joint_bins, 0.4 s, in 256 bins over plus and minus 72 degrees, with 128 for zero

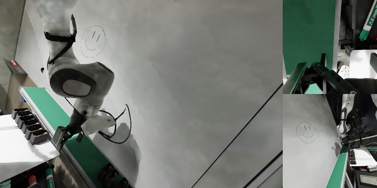R joints -10 4 -10 -152 2 153 -111, 384 -144 100, -4 2 -100, -100 1 4, 77. Camera 92 -425 511, 91 34 -23, 41 -79 45

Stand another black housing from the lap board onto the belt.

135 120 138 116 128 131 144 221
